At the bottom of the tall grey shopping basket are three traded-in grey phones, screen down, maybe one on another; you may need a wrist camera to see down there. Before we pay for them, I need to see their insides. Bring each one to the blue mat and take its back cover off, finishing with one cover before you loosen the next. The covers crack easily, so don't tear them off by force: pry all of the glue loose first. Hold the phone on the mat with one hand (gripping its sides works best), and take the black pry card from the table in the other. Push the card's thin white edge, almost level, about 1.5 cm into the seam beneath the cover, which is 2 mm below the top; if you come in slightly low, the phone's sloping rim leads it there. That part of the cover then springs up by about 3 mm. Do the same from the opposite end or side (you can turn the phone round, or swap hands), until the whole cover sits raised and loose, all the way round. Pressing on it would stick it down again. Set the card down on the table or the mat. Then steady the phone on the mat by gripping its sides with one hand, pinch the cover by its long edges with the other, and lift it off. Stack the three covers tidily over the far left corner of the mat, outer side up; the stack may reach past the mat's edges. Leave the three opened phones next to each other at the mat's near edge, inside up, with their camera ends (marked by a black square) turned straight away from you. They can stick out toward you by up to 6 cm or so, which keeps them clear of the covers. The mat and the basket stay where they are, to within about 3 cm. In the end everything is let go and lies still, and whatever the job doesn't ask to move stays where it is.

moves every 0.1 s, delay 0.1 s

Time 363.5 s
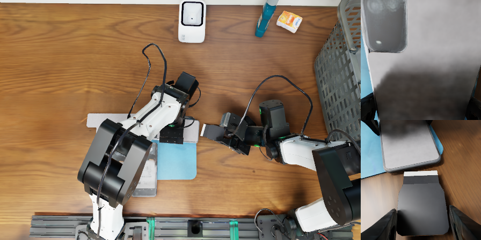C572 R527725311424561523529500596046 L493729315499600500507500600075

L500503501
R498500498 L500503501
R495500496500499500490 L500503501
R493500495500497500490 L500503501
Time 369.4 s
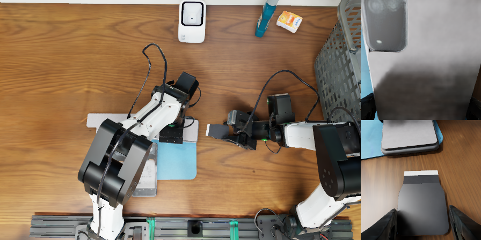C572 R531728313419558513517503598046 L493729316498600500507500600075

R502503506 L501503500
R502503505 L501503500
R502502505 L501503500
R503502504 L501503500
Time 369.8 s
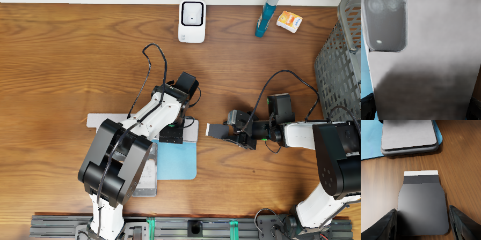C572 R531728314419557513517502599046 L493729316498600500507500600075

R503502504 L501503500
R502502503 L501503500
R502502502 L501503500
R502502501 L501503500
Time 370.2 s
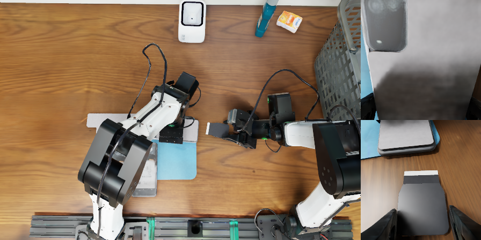C572 R531728315419557513517502598046 L493729316498600500507500600075

R502502501 L501503500
R501502500 L501503500
R501502500 L501503500
L501503500
L501503500
L501503500
R501501500499501499518 L501503500
R501500500499501499518 L501503500
R501500499499501499513 L501503500
R500499499 L501503500
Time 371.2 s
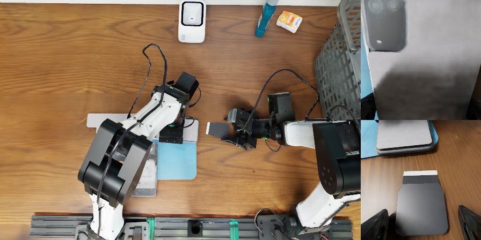C572 R531728315419557514518501598062 L493729316498600500507500600075

R500487503504501500500 L501503500
R499475508508501501500 L501503500
R488469507509499501500 L501503500
R475465504507496503500 L501503500
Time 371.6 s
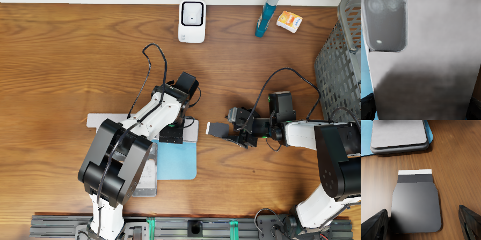C572 R532727317421559517520497598063 L493729316498600500507500600075

R461470498502494504530 L501503500
R453475495499492504530 L501503500
R463479496498494505514 L501503500
R464481496497495505500 L501503500
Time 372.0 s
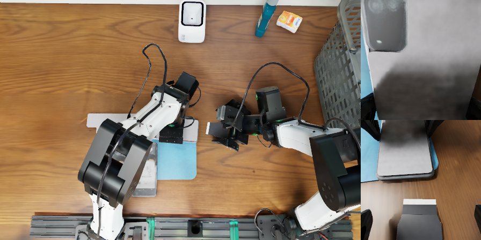C572 R523723316421560514515496599093 L493729316498600500507500600075

R463484494496495504500 L501503500
R464485493496495504500 L501503500
R470492494496496504500 L501503500
R476498494496497504500 L501503500
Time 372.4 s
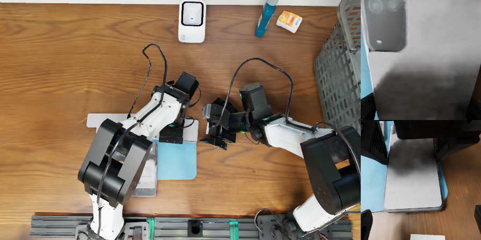C572 R514720316421560510511498599093 L493729316498600500507500600075

R481498495497497504500 L502503500
R483498496498497504500 L501503500
R484497498500497504500 L501503500
R484498498500496504500 L501503500
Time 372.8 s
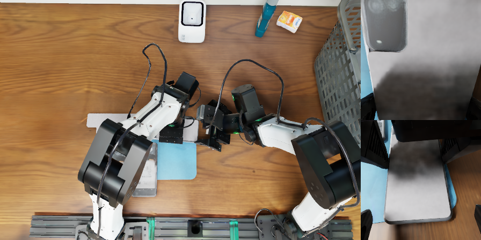C572 R511723315421561508512502599093 L493729316498600500507500600075

R486496497500496504500 L501503500
R486495497500496505500 L501503500
R486494497501496505500 L501503500
R486496496500496505500 L501503500
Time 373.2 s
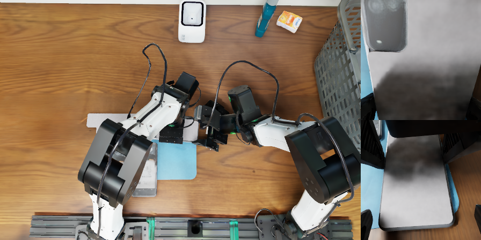C572 R509726315421561508512502599093 L493729316498600500507500600075

R486497496500496505500 L501503500
R487495496500497505500 L502503500
R488493496500497504500 L501503500
R489491495500496504500 L501503500
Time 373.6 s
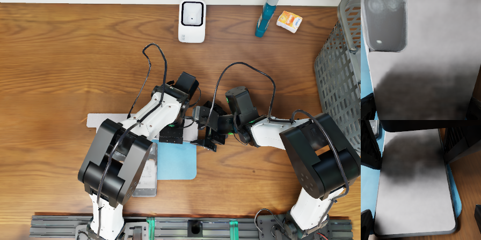C572 R508727316421561508512501599093 L493729316498600500507500600075

R490491495500496504500 L501503500
R490491495500496504500 L501503500
R490491495500496504500 L501503500
R491491495500496504500 L501503500
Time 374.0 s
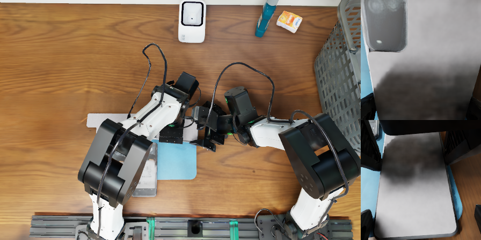C572 R507727316421561508511501599093 L493729316498600500507500600075

R494492496500497504500 L501503500
R496493497500498504500 L501503500
R497494499500498503500 L501503500
R499497498 L501503500
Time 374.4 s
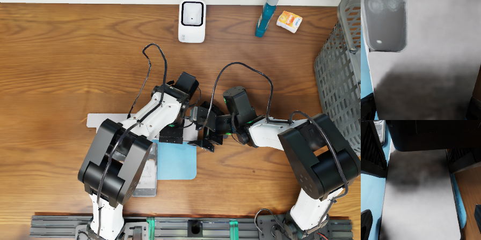C572 R505726315420559507509502600093 L493729316498600500507500600075

R500498499 L501503500
R500499500 L501503500
L501503500
L501503500
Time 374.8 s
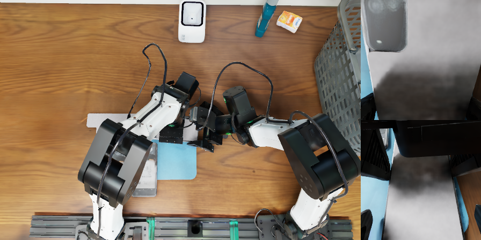C572 R505725314418558505508502600093 L493729316498600500507500600075

R501500501501501499490 L501503500
R501501501501501499490 L501503500
R501501501500501499471 L501503500
R501501501500500499476 L501503500
